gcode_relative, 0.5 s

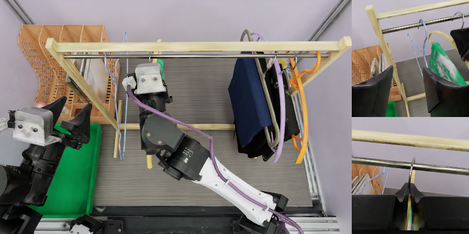R 389 63 514, 99 9 14, 8 -99 6, 4. L 285 217 538, 97 -25 6, -24 -96 -10, 49. Camera 85 3 970, 37 0 -93, 0 -100 0

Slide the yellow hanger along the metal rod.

T1 G91 G1 X-0.1 Y0.5 Z0.1 A0.0 B0.0 C0.0 S0.0
T2 G91 G1 X0.2 Y0.2 Z0.3 A0.0 B0.0 C0.0 S49.9
